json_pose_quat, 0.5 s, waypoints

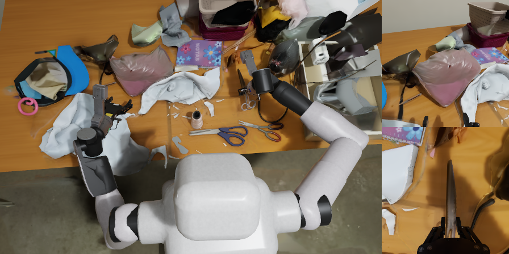R 484 -198 61, 25 2 -97, 10 -100 0, 21. L 463 318 125, 78 -23 -58, -28 -96 1, 70. Camera 5 54 1155, 30 -1 -95, -7 -100 -2
{"right": {"position": [0.484, -0.198, 0.061], "rotation": [0.005, -0.991, -0.048, -0.127], "gripper": 0.021}, "left": {"position": [0.463, 0.318, 0.125], "rotation": [0.068, 0.881, -0.124, 0.452], "gripper": 0.070}}

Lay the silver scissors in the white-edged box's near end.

{"right": {"position": [0.486, -0.199, 0.065], "rotation": [0.010, -0.990, -0.049, -0.132], "gripper": 0.000}}
